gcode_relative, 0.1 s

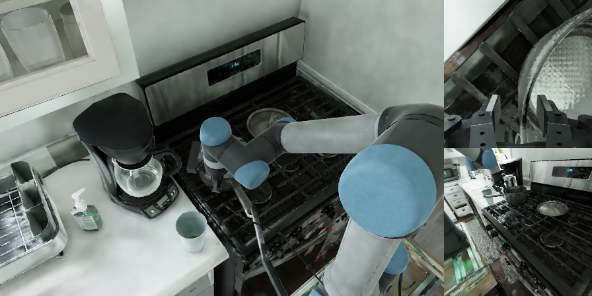R 452 160 113, 12 -12 -99, 71 -68 17, 34. Camera -59 516 991, 53 -38 -75, -58 -81 0

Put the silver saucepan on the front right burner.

G91 G1 X0.1 Y-0.1 Z-0.4 A0.0 B0.0 C0.0 S34.1
